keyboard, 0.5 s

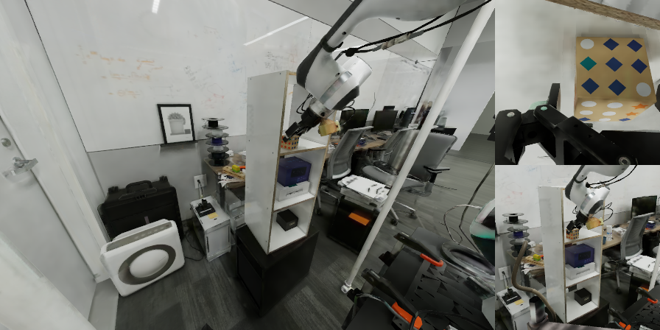R 198 174 695, -40 79 46, -74 2 -67, 87. Camera 215, 1 40 92, 100 -3 0

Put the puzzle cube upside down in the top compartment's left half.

> d23 r44 s23 k1 l1
